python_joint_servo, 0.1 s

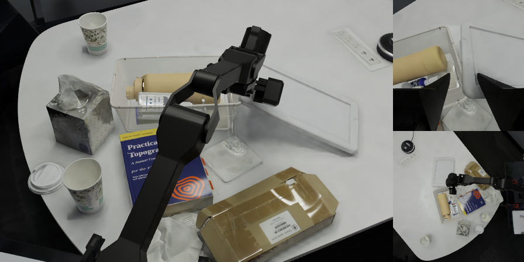R joints -13 158 130 -27 -10 -5, 639 -115 128, 60 5 -80, -5 -99 -10, 52. Camera -247 -179 922, 67 14 -73, 20 -98 0
arm.servo_j([-0.227, 2.750, 2.276, -0.469, -0.181, -0.081])
arm.gripper.move(0.052)

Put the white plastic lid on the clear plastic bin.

arm.servo_j([-0.227, 2.752, 2.277, -0.467, -0.181, -0.080])
arm.gripper.move(0.053)
